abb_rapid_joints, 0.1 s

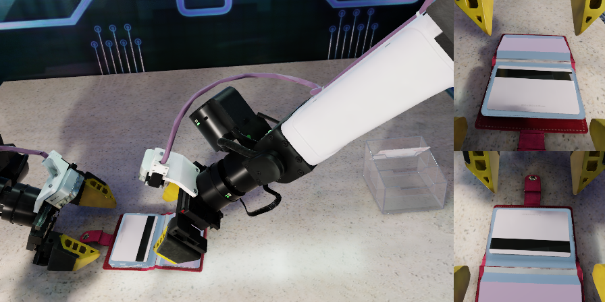R joints 48 107 54 6 -27 -27, 234 79 51, 4 76 -65, 100 -7 -1, 95. L joints 6 113 50 -47 61 111, 249 183 30, -8 -88 -46, -100 9 1, 95. Camera -125 -4 495, 75 -3 -66, -7 -100 -4
T_ROB_R: MoveAbsJ [48.2,106.8,53.8,5.7,-27.4,-26.6], vmax, fine, tool0;
T_ROB_R: g_MoveTo 94.7;
T_ROB_L: MoveAbsJ [5.8,112.6,50.0,-46.5,61.1,111.0], vmax, fine, tool0;
T_ROB_L: g_MoveTo 94.6;

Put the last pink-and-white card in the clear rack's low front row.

T_ROB_R: MoveAbsJ [48.6,107.4,53.9,6.6,-26.5,-25.7], vmax, fine, tool0;
T_ROB_R: g_MoveTo 95.8;
T_ROB_L: g_MoveTo 95.5;
